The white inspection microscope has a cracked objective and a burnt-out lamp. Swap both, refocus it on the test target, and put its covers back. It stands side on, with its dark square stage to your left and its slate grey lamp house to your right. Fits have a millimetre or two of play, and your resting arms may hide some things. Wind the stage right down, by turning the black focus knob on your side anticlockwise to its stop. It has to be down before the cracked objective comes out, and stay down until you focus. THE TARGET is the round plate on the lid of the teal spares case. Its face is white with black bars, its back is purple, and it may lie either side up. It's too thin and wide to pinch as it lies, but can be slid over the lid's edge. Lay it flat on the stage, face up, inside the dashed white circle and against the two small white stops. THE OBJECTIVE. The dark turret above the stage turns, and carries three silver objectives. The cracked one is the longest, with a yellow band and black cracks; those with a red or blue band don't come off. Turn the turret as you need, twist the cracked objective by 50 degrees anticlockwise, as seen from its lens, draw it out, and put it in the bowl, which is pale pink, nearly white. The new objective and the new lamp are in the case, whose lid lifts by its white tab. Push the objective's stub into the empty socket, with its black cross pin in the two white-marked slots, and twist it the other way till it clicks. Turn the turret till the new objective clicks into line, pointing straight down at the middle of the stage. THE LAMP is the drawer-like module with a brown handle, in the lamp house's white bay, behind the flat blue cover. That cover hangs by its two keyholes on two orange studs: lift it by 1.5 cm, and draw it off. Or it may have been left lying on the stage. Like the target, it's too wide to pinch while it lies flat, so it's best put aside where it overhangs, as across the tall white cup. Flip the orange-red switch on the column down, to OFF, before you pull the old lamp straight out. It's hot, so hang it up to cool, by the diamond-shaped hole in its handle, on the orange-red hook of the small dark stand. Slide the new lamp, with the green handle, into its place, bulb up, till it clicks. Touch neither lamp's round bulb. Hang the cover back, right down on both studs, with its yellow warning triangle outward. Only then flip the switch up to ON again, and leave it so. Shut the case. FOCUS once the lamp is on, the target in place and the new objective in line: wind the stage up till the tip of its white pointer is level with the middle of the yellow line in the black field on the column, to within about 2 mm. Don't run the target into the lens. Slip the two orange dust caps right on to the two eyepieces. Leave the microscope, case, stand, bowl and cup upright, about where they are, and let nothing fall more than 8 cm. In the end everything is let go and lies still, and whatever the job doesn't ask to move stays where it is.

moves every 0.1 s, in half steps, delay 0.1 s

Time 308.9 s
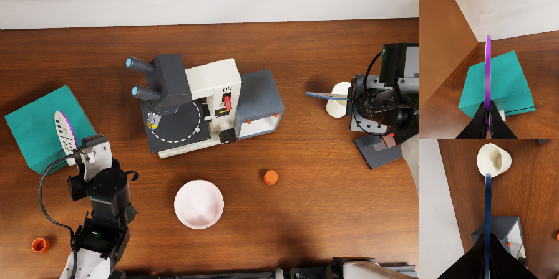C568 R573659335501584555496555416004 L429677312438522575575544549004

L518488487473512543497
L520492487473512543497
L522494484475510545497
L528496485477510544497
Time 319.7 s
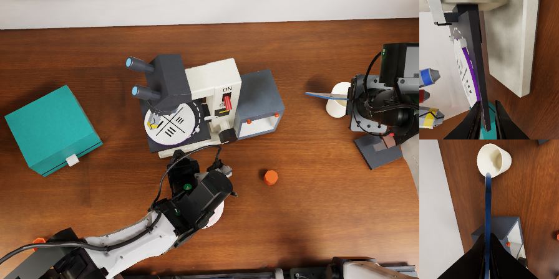C568 R573659335501584555496555416004 L483696317479546586503588453016

L492420491517484467500
L489426494515480453500
L483444495511478443500
L484458499506476438500
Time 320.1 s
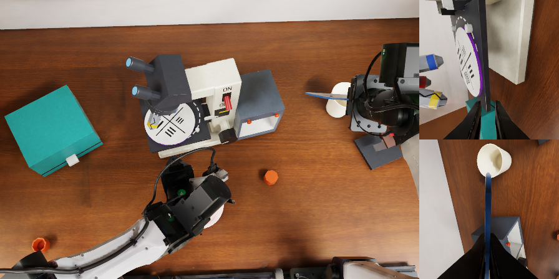C568 R573659335501584555496555416004 L481692312480551584512586450016

L478468502502474437500
L478474502498474439500
L480474501496474440500
L482474501495474442500
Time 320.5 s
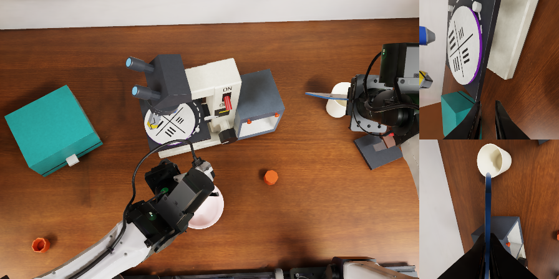C568 R573659335501584555496555416004 L476693310485562577539575447016

L485472505495474444500
L487468508495474444500
L489462510493474446500
L490460512493474446500
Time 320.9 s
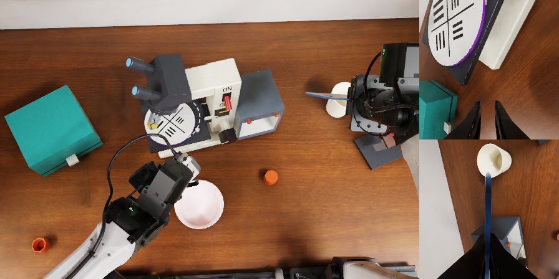C568 R573659335501584555496555416004 L471695308492575566562556445016

L490456516494474448500
L491456518494476448500
L491454522494476450500
L493452521494478450500
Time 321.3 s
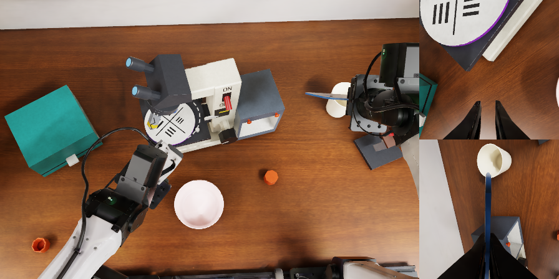C568 R573659335501584555496555416004 L466695307502584555580532449016

L494452525492478453500
L494456525490480453500
L495458529491482455500
L495458529493482455500
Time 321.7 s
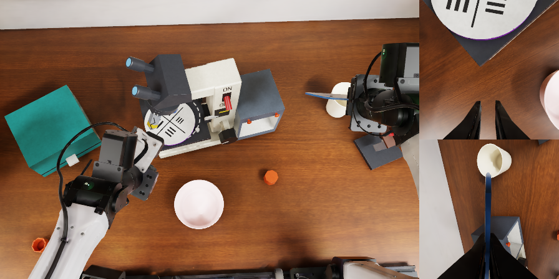C568 R573659335501584555496555416004 L463693308516588545591505459016

L495458533493482455500
L495458533493482455500
L496458535493484455500
L496460535493484457500
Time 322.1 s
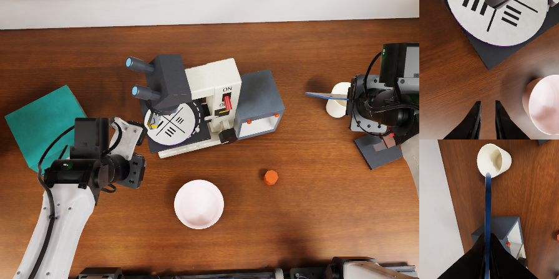C568 R573659335501584555496555416004 L462692310533587537593477470016

L496462535493484457500
L496464535491484457500
L496464535491484459500
L496466537491484459500
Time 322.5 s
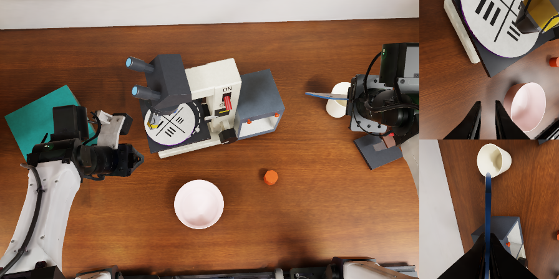C568 R573659335501584555496555416004 L461690313551580531586451484016

L496468537491484459500
L496472535489482459500
L497472533488482461500
L497474533486484462500
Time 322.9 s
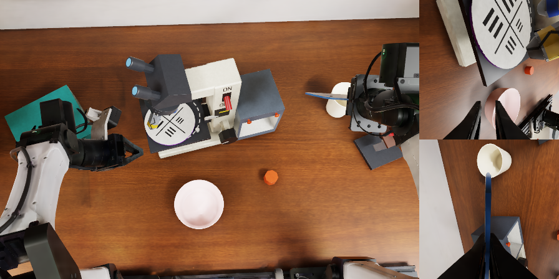C568 R573659335501584555496555416004 L460690316567569527572431498016

L500476535486484462500
L502480534486484464500
L507486529490486473500
L510488527495490483500
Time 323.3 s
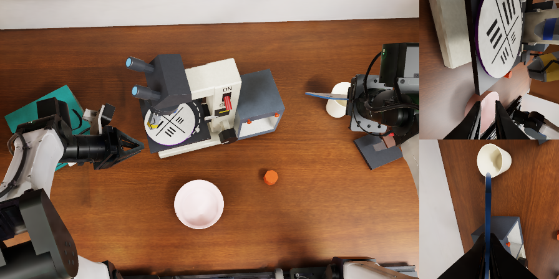C568 R573659335501584555496555416004 L461690319579556525555418514016

L510490523498492490500
L507492517
L508498513
L510504511
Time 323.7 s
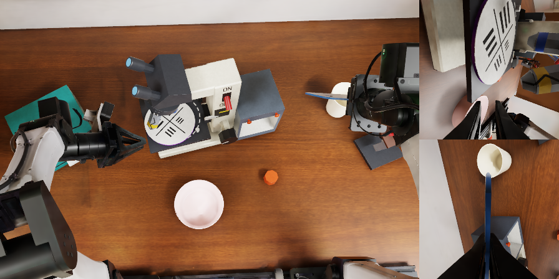C568 R573659335501584555496555416004 L462689322582551528547414519016

L515508506
L516512501
L512510500
L508506501
